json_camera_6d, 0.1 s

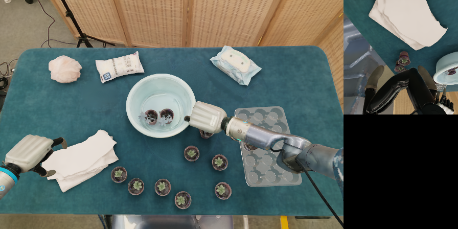R 108 24 783, 1 32 95, -95 -30 11, 69, tips -22 86 128, -36 142 144, -29 81 87, -42 78 75, -55 82 61. L -346 135 689, 52 45 72, 28 -89 35, 67, tips 33 81 127, 49 138 137, 46 76 89, 53 76 66, 69 76 56. Camera 859, -2 -37 -93
{"right": {"position": [0.108, 0.024, 0.783], "rotation": [-0.319, 0.899, -0.301, -0.948, -0.299, 0.111], "gripper": 0.069, "thumb": [-0.022, 0.086, 0.128], "index": [-0.036, 0.142, 0.144], "middle": [-0.029, 0.081, 0.087], "ring": [-0.042, 0.078, 0.075], "little": [-0.055, 0.082, 0.061]}, "left": {"position": [-0.346, 0.135, 0.689], "rotation": [-0.805, -0.018, 0.593, 0.281, -0.892, 0.354], "gripper": 0.067, "thumb": [0.033, 0.081, 0.127], "index": [0.049, 0.138, 0.137], "middle": [0.046, 0.076, 0.089], "ring": [0.053, 0.076, 0.066], "little": [0.069, 0.076, 0.056]}}

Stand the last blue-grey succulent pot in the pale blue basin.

{"right": {"position": [0.119, 0.035, 0.794], "rotation": [-0.249, 0.924, -0.289, -0.968, -0.231, 0.097], "gripper": 0.076, "thumb": [-0.022, 0.086, 0.128], "index": [-0.036, 0.142, 0.144], "middle": [-0.029, 0.081, 0.087], "ring": [-0.042, 0.078, 0.075], "little": [-0.055, 0.082, 0.061]}, "left": {"position": [-0.346, 0.135, 0.689], "rotation": [-0.805, -0.019, 0.594, 0.282, -0.892, 0.353], "gripper": 0.074, "thumb": [0.033, 0.081, 0.127], "index": [0.049, 0.137, 0.137], "middle": [0.046, 0.076, 0.089], "ring": [0.053, 0.076, 0.066], "little": [0.069, 0.076, 0.056]}}
